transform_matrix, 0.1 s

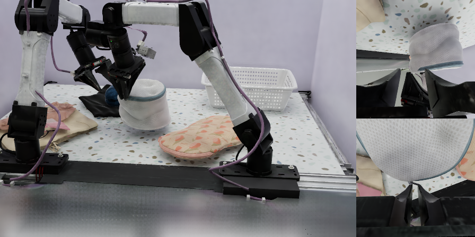R 205 81 147, 34 -13 -93, -47 -88 -4, 14. L 298 167 146, -21 -47 -86, 72 -67 19, 50. Camera -948 -181 547, 92 8 -37, 9 -100 1
right matrix: 0.818 -0.468 0.336 0.205 -0.451 -0.883 -0.131 0.081 0.358 -0.044 -0.933 0.147; gripper: 0.014
left matrix: 0.663 0.717 -0.215 0.298 0.574 -0.671 -0.470 0.167 -0.481 0.188 -0.856 0.146; gripper: 0.050

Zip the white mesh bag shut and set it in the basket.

right matrix: 0.846 -0.429 0.316 0.196 -0.400 -0.903 -0.154 0.055 0.351 0.004 -0.936 0.170; gripper: 0.000
left matrix: 0.701 0.687 -0.191 0.292 0.531 -0.681 -0.504 0.195 -0.477 0.252 -0.842 0.186; gripper: 0.052
